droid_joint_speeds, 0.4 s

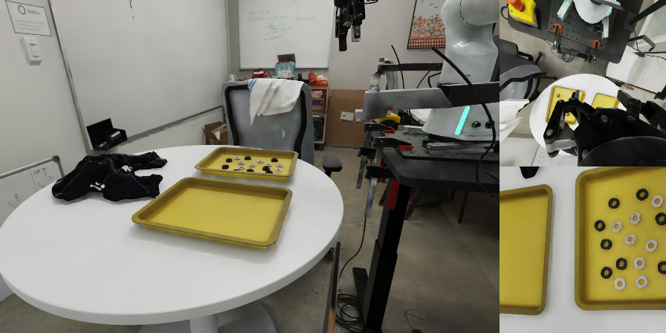R joints 5 -35 -6 -157 7 116 -17, 314 34 389, -11 18 -98, -24 95 20, 84. Camera 403 872 342, 21 -91 -36, -97 -22 -1

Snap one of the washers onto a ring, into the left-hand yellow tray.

[-0.02, 0.26, 0.00, 0.03, 0.00, 0.25, 0.08, 0.52]
